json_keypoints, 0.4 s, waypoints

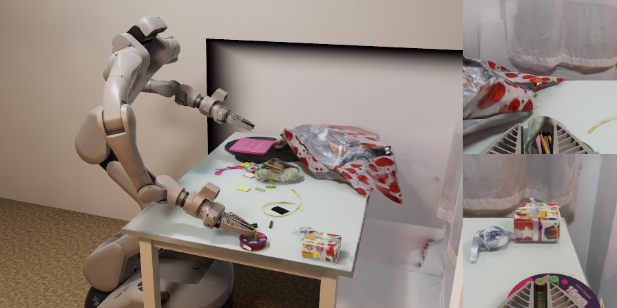R 540 -341 40, 95 0 -32, 0 -100 0, 8. L 342 253 211, 93 -1 -36, -1 -100 1, 26. Camera 975 -1732 845, -32 88 -34, 94 34 0
{"right": {"points": [426.4, -341.6, 78.5, 540.1, -327.0, 40.3, 540.2, -355.5, 40.3]}, "left": {"points": [229.6, 254.0, 253.9, 341.6, 229.8, 211.3, 341.9, 276.2, 210.9]}}

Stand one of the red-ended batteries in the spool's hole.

{"right": {"points": [426.4, -342.6, 78.3, 540.1, -329.7, 40.1, 540.1, -355.9, 40.1]}, "left": {"points": [229.6, 254.1, 253.8, 341.6, 229.4, 211.3, 341.9, 276.6, 210.9]}}
